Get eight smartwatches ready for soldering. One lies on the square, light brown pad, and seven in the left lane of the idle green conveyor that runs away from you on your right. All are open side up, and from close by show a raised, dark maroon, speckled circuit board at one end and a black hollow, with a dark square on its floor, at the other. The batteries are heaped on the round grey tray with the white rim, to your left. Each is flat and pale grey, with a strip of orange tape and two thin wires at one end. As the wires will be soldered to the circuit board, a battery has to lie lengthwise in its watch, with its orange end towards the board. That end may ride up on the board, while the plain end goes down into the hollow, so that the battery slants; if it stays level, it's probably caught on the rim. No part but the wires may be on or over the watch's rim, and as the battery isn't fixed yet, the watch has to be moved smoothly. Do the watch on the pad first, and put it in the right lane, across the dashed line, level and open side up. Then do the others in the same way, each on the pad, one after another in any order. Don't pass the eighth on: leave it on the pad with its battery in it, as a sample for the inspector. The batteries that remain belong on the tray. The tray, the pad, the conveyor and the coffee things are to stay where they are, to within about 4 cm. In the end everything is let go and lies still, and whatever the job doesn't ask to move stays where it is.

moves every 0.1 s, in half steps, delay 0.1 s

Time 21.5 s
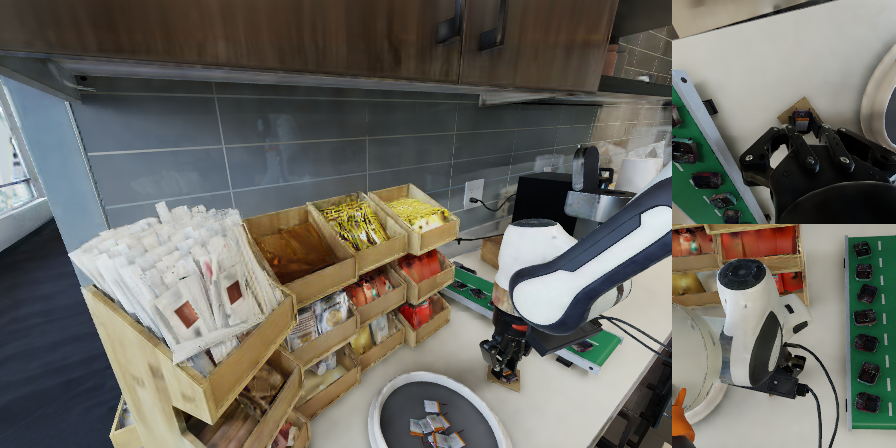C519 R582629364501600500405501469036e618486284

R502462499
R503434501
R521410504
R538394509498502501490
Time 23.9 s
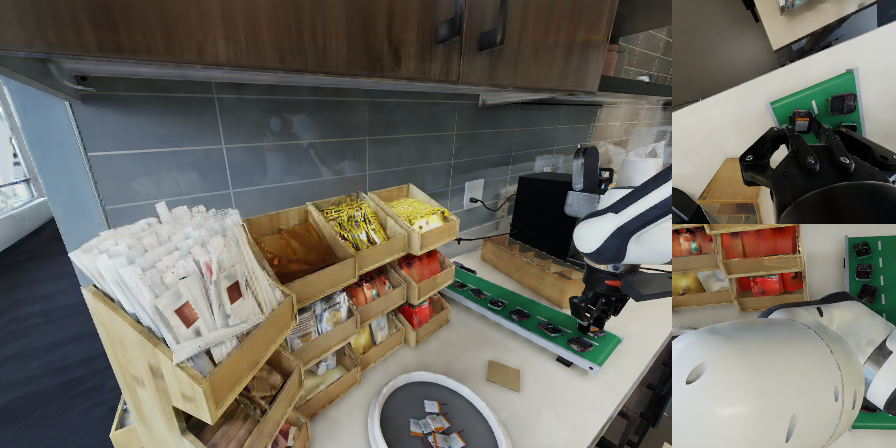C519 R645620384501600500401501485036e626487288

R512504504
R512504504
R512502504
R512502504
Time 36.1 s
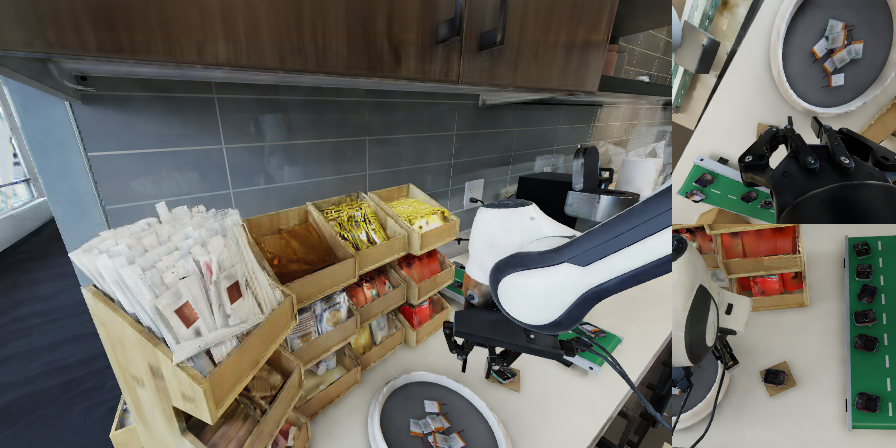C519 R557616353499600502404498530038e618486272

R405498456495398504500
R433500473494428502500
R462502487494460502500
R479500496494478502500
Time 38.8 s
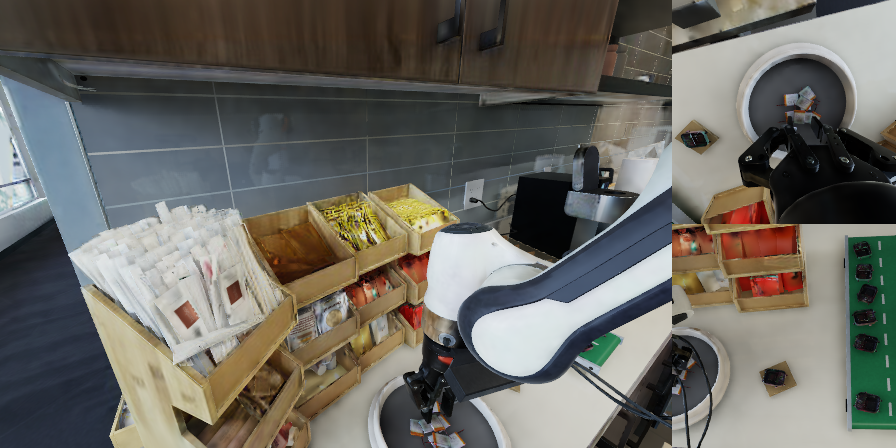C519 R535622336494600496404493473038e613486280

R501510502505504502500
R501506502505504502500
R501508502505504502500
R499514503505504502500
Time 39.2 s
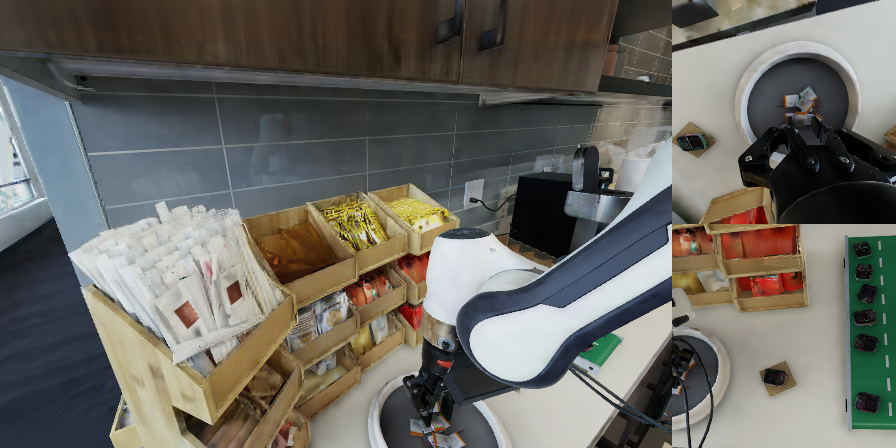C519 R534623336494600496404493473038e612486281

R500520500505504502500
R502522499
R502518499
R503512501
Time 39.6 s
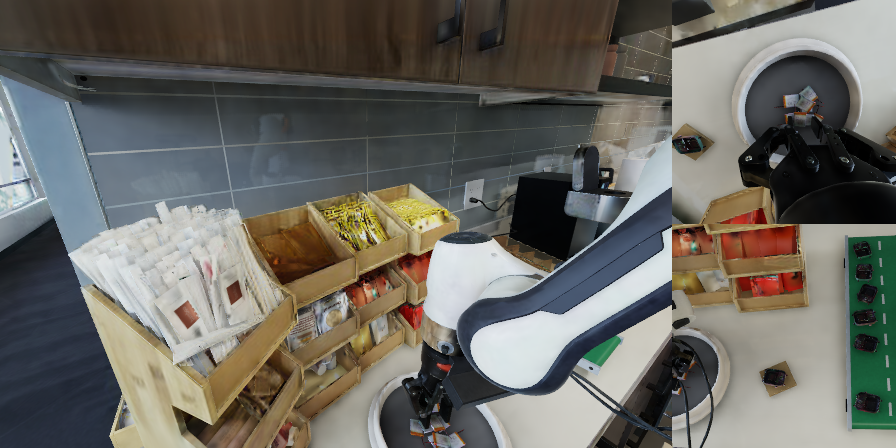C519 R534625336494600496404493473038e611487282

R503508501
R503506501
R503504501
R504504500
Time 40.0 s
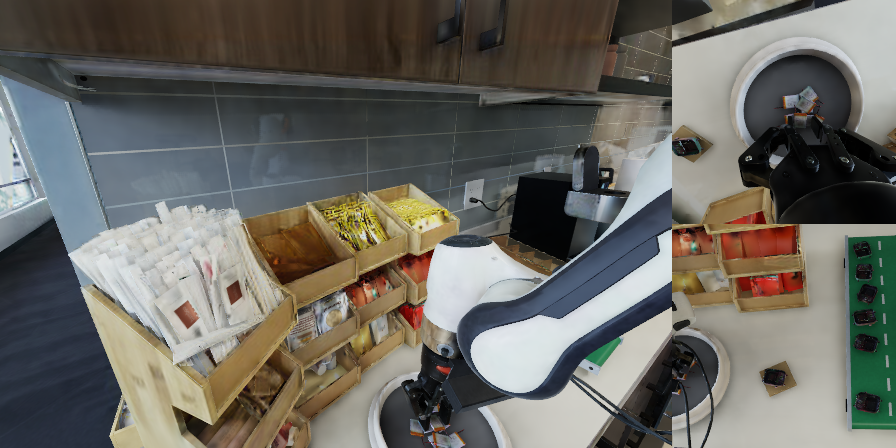C519 R534626336493600497404493474038e610487283

R505502502504500499461
R506502504502500499461
R506500504502500499464
R510502503501500497474
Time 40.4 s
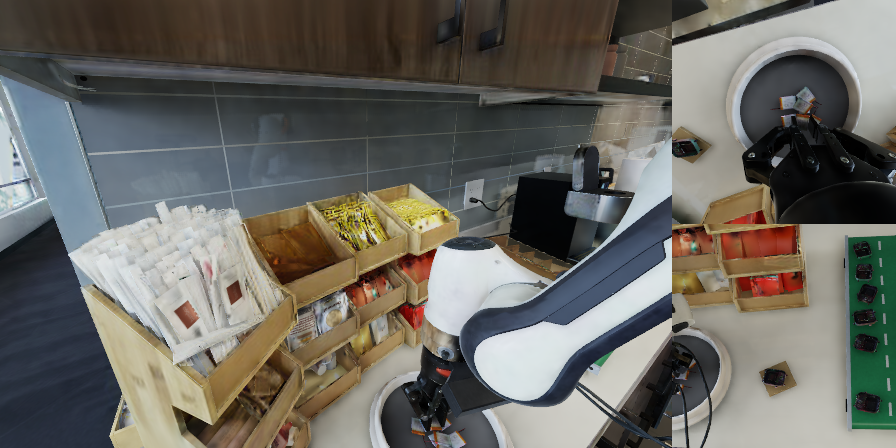C519 R533626336492600498404492475024e610487282

R509494501501498497477
R508486499499498498478
R508460499500500496478
R508434499501500491490
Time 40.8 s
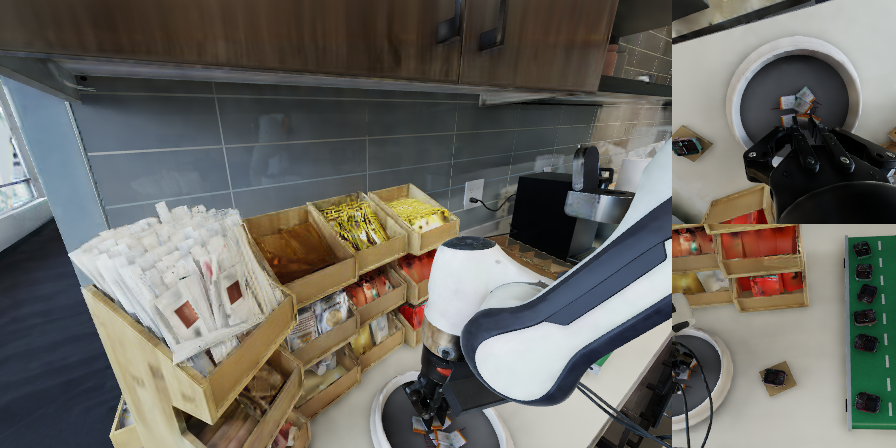C519 R534626337493600499404493474022e611487282

R506428498502500488490
R499428498504500488490
R495448498503498490490
R494466496500498494490
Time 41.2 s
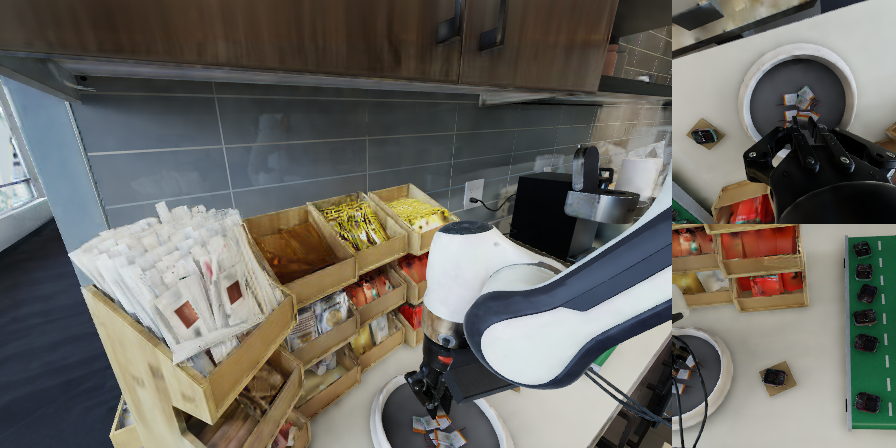C519 R535619337498600500403498474022e614486278

R495478498
R495484498
R493484499
R491484499
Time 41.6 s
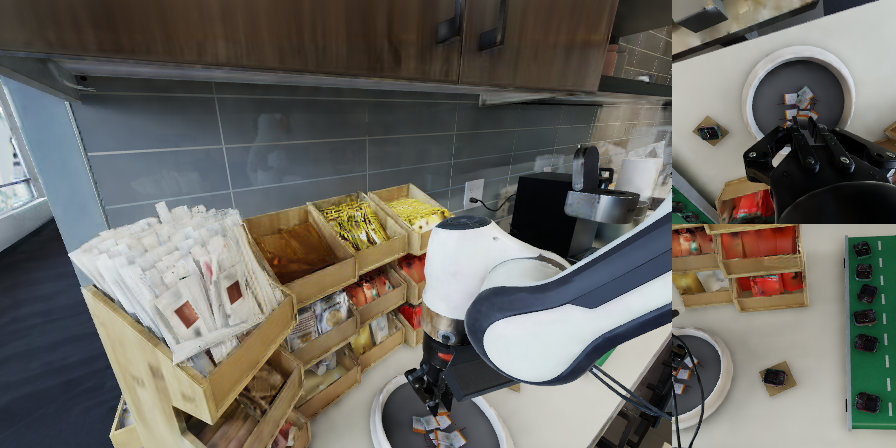C519 R536618336499600501403500474022e615486276

R491484499
R493488499
R497494499
hold
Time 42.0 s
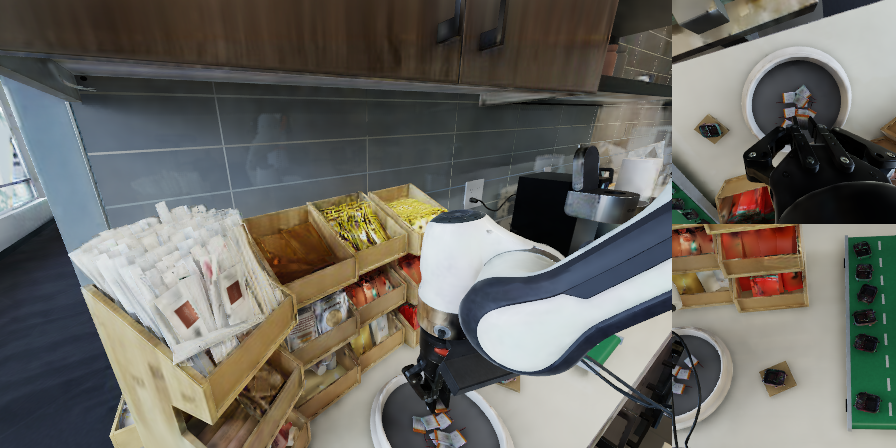C519 R535616337500600500403500474022e615486276

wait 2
R508502503502492499490
R516502507503484501490
R550502528504450500490
R583502546507420501490
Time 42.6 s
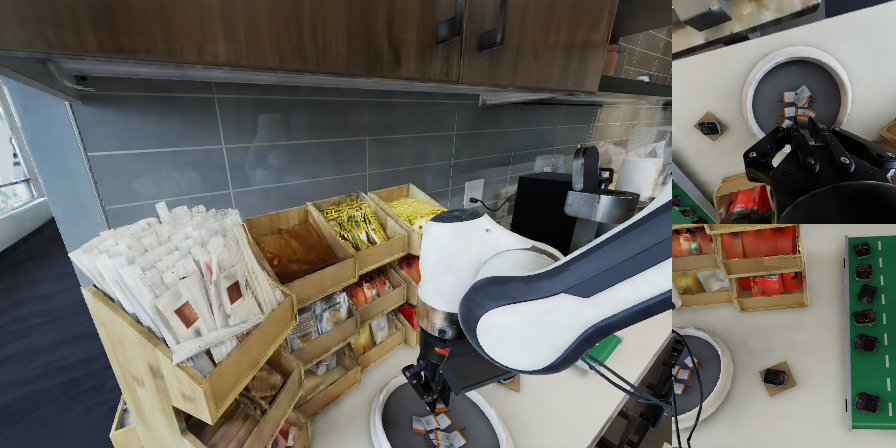C519 R535615337501600500405501469022e615486276

R617502567511392500490
R634502576513374501490
R639502578515362500490
R640502575517354500490
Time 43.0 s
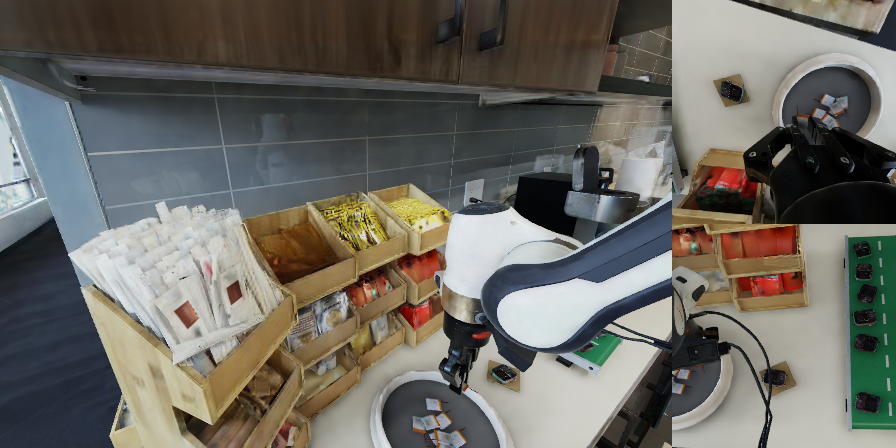C519 R551615347502600503433504426022e620486274

R640504575518350497490
R640504575517346495490
R622518563517362493490
R603530554515378494490
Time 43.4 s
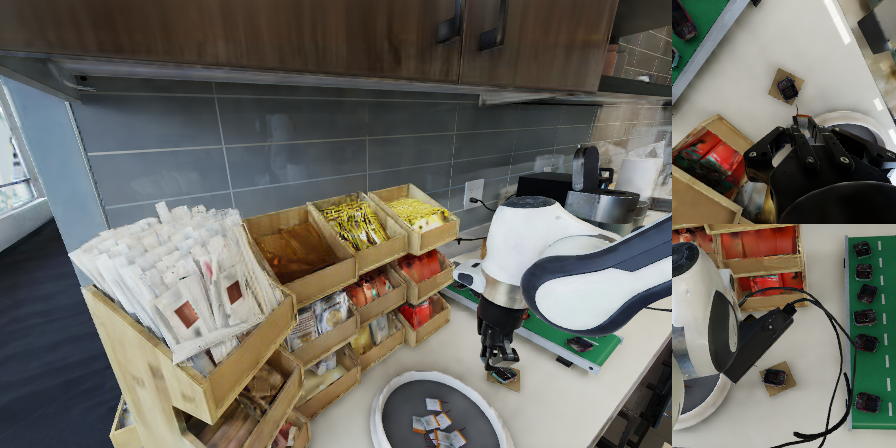C519 R571615359501600510494510401022e628486272

R565544532510418498490
R529554512507452501490
R504550505506476504490
R495544504503486503490
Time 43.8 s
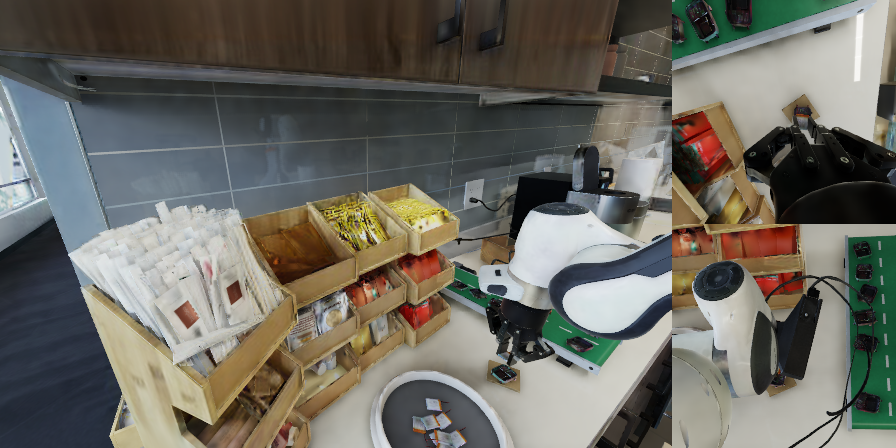C519 R582620364499599514534513407022e632487274

R494534507503492503490
R495524509503494503490
R495516509504496505490
R497512508504496505490
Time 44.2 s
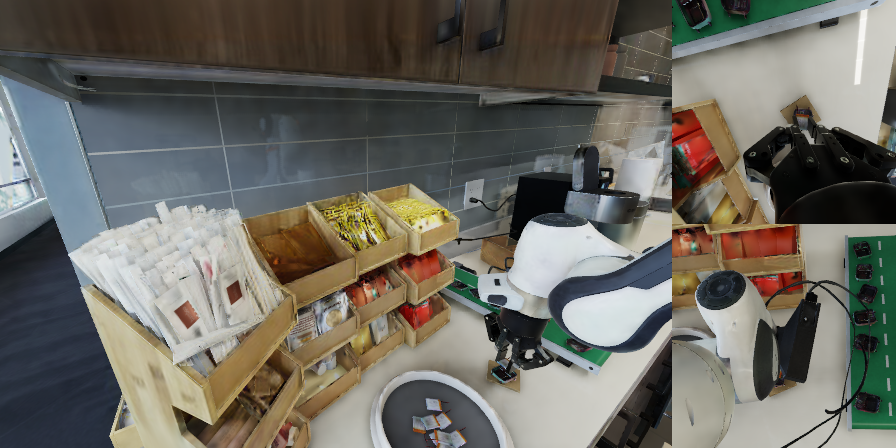C519 R582623364499599514537513408022e629486277

R496510506504496505490
R496510506504498505490
R497510503
R498508501
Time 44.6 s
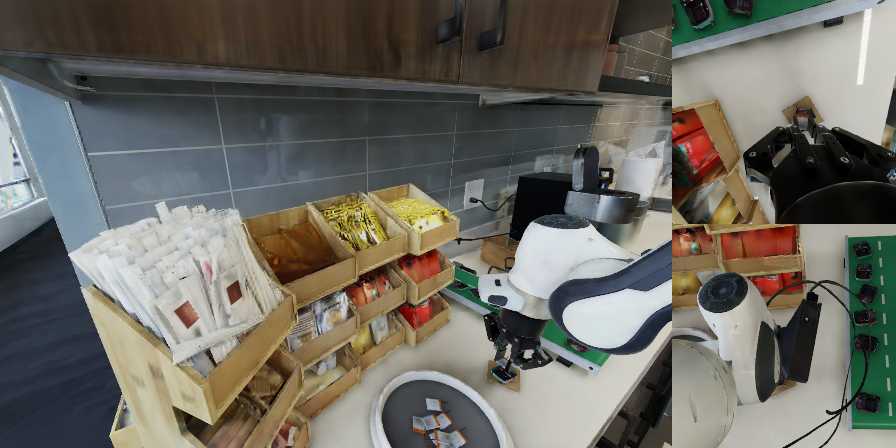C519 R582624365498599515537515408022e629486278

R497504499
hold
hold
hold
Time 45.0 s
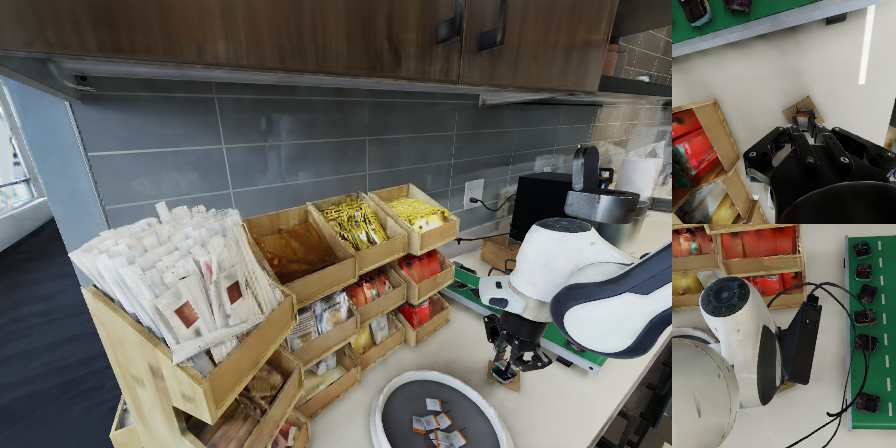C519 R582625365497599515538515409022e629486279

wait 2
R499500496
R499502492
R498502490
R497500486
R498500490
R497498493
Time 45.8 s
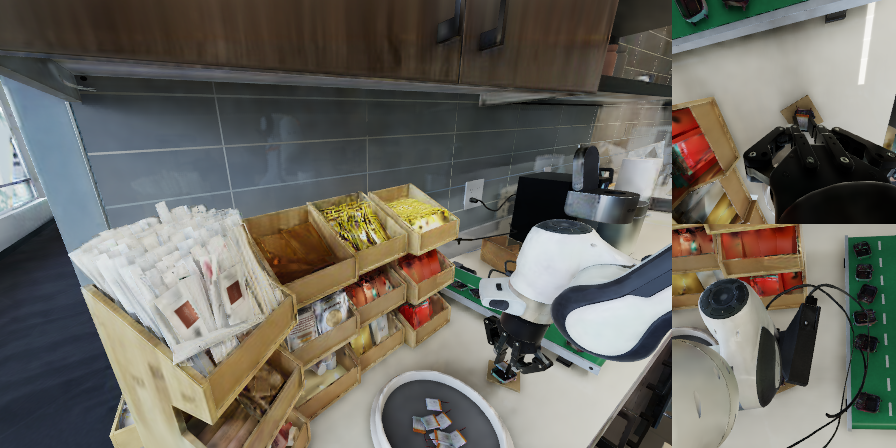C519 R582626364497599515538515409022e629486278

R498496494
R498494494
R498494494
R498494494
R499496496
R499496496
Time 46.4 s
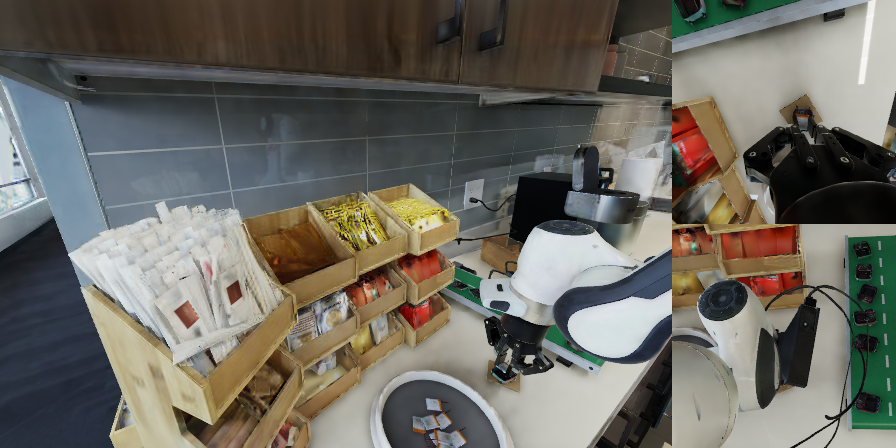C519 R582626363497599515538515409022e629486278

hold
hold
hold
hold
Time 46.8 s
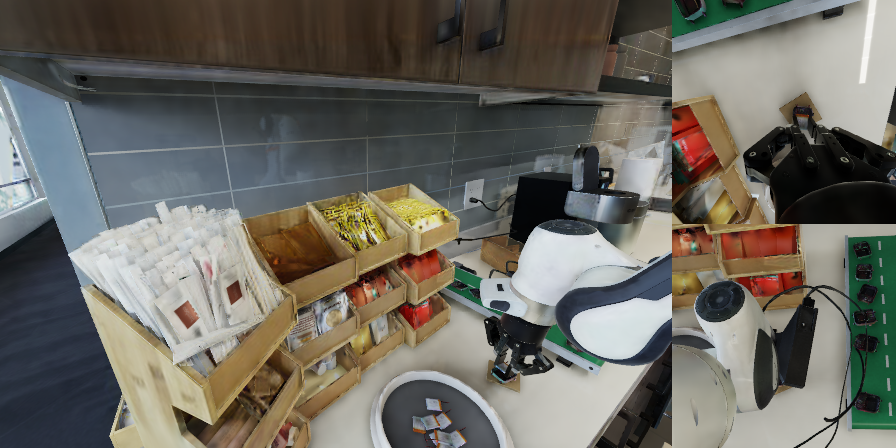C519 R581625363496599516537516409022e629486277

R503502501
R503502501
R503502501
R503502501
R503502501
R503502501499500498526
R503502501499500498526
R503502501499500498526
R501502502497500499518
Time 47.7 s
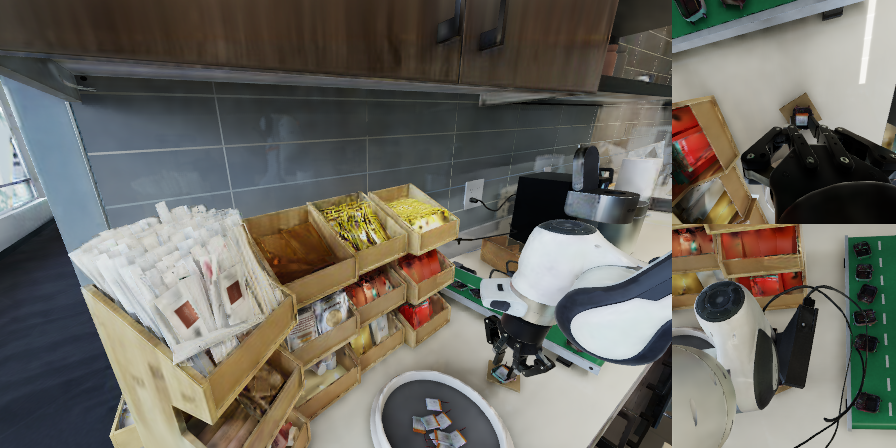C519 R581625363497599516537516409034e629486277

R500510500490500497508
R500516500481500497500
R497522503474502495500
R491524510471500497500
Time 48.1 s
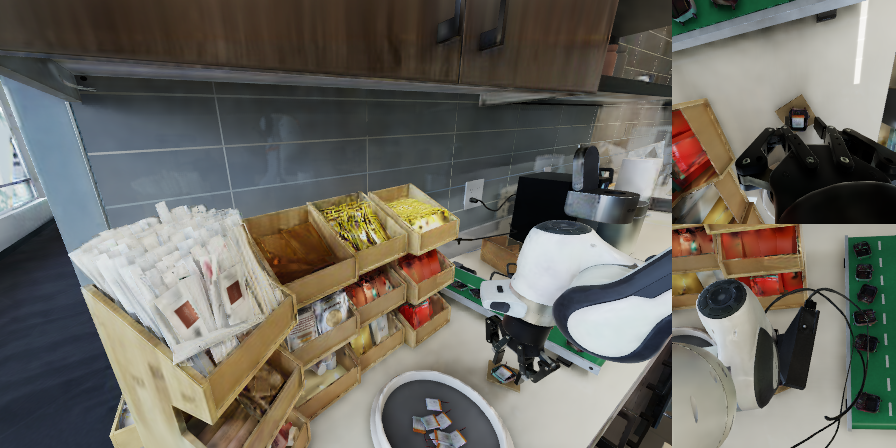C519 R583626361499599511537511408048e629486278

R488520513478498498500
R488514513485498500500
R489510511492498501500
R491508506494498502500
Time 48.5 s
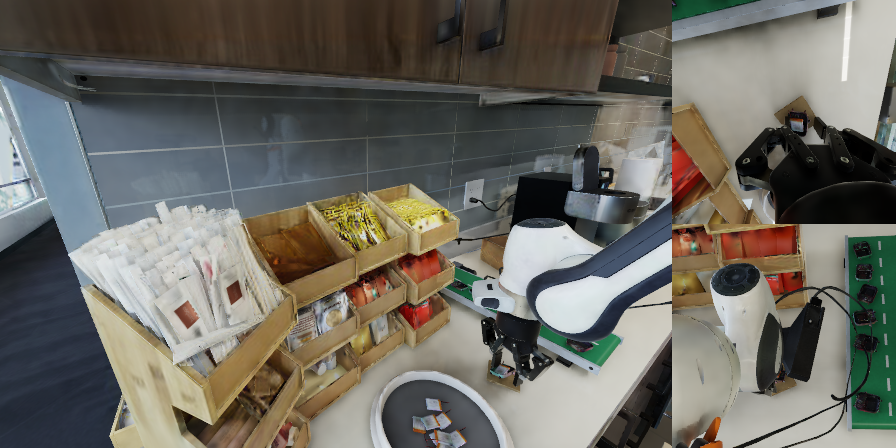C519 R582628362501600502536502407048e626486284

R493506503494498502500
R493504503494498502500
R493504503
R494502502
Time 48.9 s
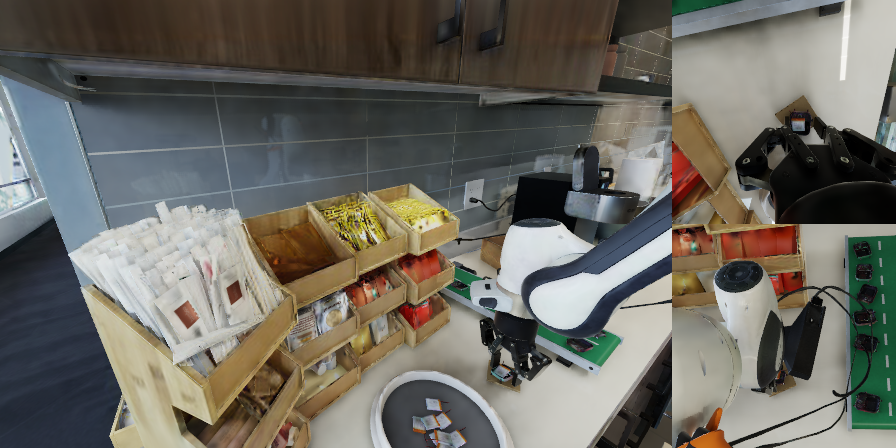C519 R582629362501600500536500407048e625486285

R497500503
hold
hold
hold
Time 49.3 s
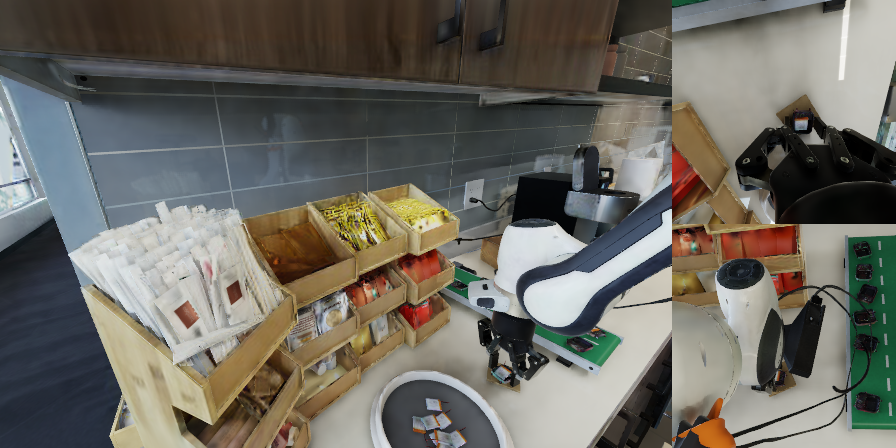C519 R581629363500600499537499407048e624486286

hold
hold
R499498498501500502460
R499498498501500502460
R499498498501500502460
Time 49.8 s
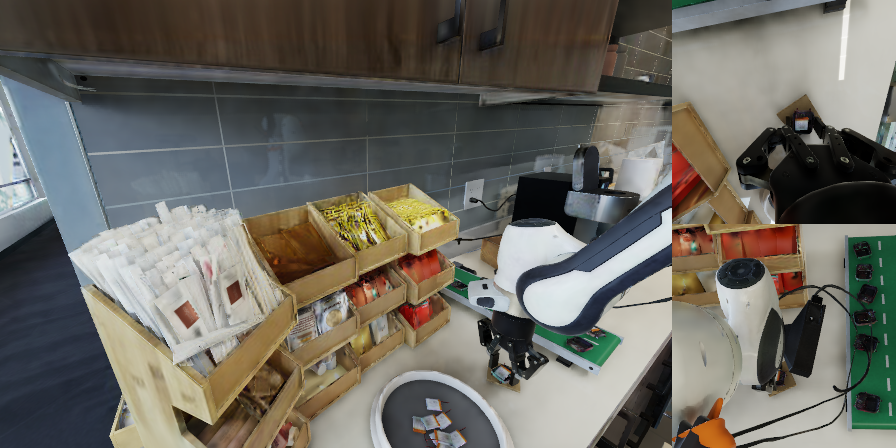C519 R581629363500600499537499407041e624486286

R500498500503500501464
R500494500503500501464
R500488500503500501464
R502462499
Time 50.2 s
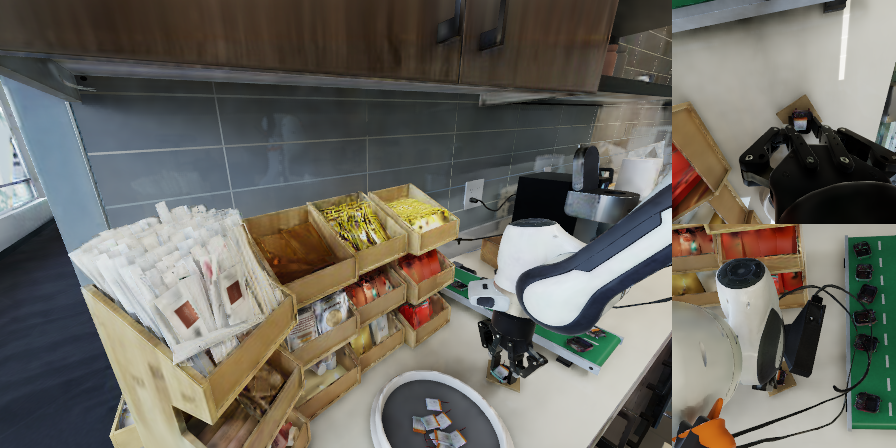C519 R581629363500600499537499407036e624486286

R502436499
R518414508
R534402521
R576418545504502499490
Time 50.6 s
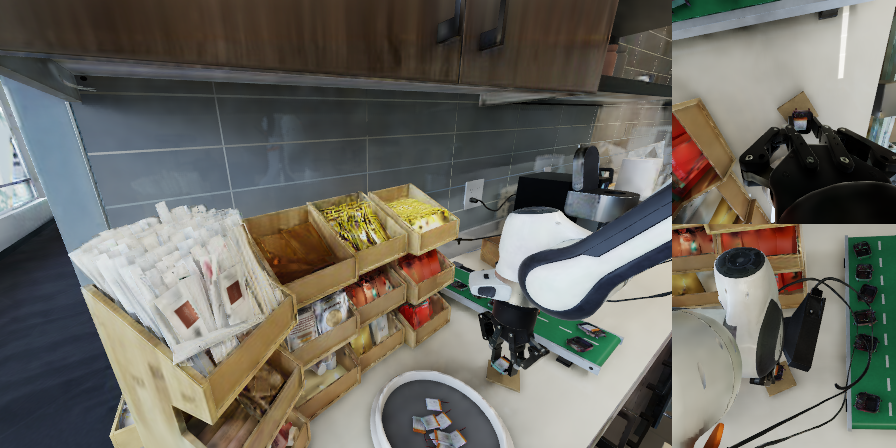C519 R581622363499600499537499407036e628486282

R610440566
R643468583503504497490
R658486594502504495490
R665496600500504494490
